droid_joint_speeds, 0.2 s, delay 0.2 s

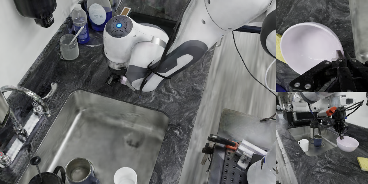R joints -11 13 -2 -127 -26 149 23, 576 -153 87, 14 -26 -96, 28 94 -21, 6. Camera 287 509 942, 19 -58 -79, -95 -31 0

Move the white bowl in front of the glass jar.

[-0.02, 0.52, 0.03, 0.78, 0.09, -0.24, -0.11, 1.00]
